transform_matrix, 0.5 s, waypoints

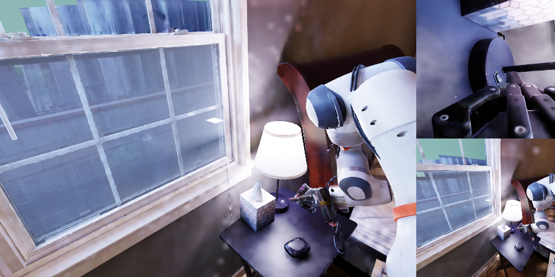R 423 -389 78, 87 17 -47, 50 -19 85, 0. Camera 110 353 728, 70 -60 -39, -68 -72 -9
matrix: -0.057 0.496 0.867 0.423 0.966 -0.191 0.173 -0.389 0.251 0.847 -0.468 0.078; gripper: 0.000

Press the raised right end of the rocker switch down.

matrix: 0.012 0.499 0.867 0.441 0.963 -0.239 0.125 -0.404 0.270 0.833 -0.483 0.071
